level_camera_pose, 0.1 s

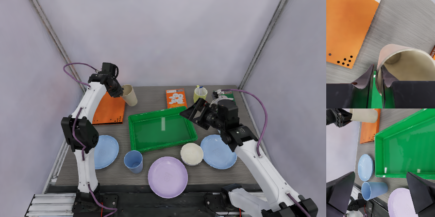R 105 601 429, -58 38 73, 65 75 13, 87. L -263 691 657, -6 80 60, 85 -27 45, 7. Camera 882, -1 78 62, 100 2 0
R526650357442538573565575513087 L434673414494580560585473545007

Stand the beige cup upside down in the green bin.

R524649362436529572554583514087 L440669416519575564579450535000
